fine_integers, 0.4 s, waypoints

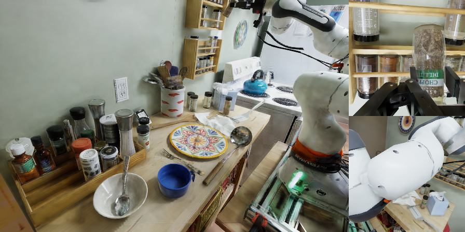R 597 -371 607, 97 23 3, -23 97 -7, 40. Camera 19 661 460, 62 -64 -45, -70 -71 5
59703,-37052,60716,-2359,15238,1313,4029

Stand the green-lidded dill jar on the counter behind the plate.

57678,-35767,61796,-2747,15742,1605,18
